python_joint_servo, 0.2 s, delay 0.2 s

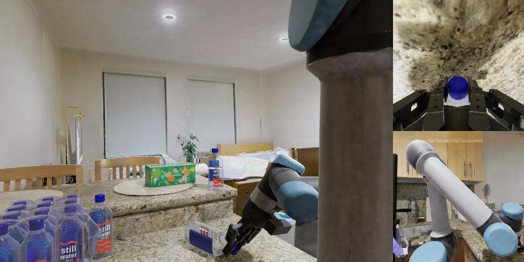R joints -229 -97 144 -147 -58 -222, 430 -98 34, 50 22 -84, 0 97 26, 27. Camera 35 426 357, 71 -70 2, -70 -71 -2
arm.servo_j([-4.005, -1.691, 2.508, -2.574, -1.017, -3.881])
arm.gripper.move(0.027)

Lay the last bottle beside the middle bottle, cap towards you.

arm.servo_j([-4.005, -1.687, 2.507, -2.566, -1.018, -3.881])
arm.gripper.move(0.060)
